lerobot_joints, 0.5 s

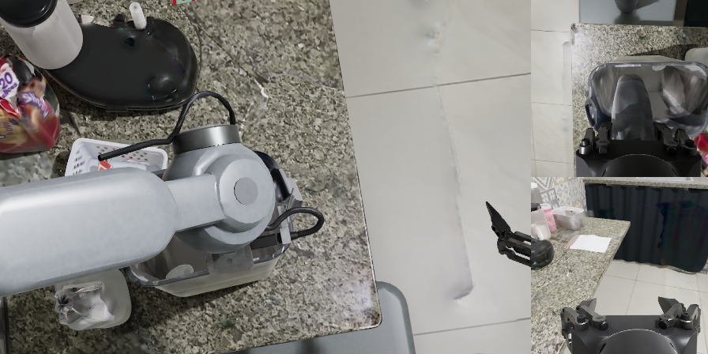R joints 44 -61 -106 139 42 -19 -16, 310 -328 243, 81 22 -54, 27 -96 2, 89. L joints 100 67 -82 -126 -19 -1 56, 334 56 351, 19 -1 -98, -8 100 -3, 53. Camera 115 33 1337, 23 -3 -97, -14 -99 0
{"right_j1.pos": 44.0, "right_j2.pos": -60.7, "right_j3.pos": -105.6, "right_j4.pos": 139.1, "right_j5.pos": 41.7, "right_j6.pos": -18.8, "right_j7.pos": -16.3, "right_grip.pos": 100, "left_j1.pos": 99.9, "left_j2.pos": 67.0, "left_j3.pos": -82.4, "left_j4.pos": -126.5, "left_j5.pos": -19.3, "left_j6.pos": -1.1, "left_j7.pos": 55.8, "left_grip.pos": 60}

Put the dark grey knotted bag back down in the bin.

{"right_j1.pos": 44.0, "right_j2.pos": -60.7, "right_j3.pos": -105.6, "right_j4.pos": 139.1, "right_j5.pos": 41.7, "right_j6.pos": -18.8, "right_j7.pos": -16.3, "right_grip.pos": 100, "left_j1.pos": 109.9, "left_j2.pos": 72.3, "left_j3.pos": -76.5, "left_j4.pos": -127.6, "left_j5.pos": -11.2, "left_j6.pos": 8.4, "left_j7.pos": 47.8, "left_grip.pos": 16}
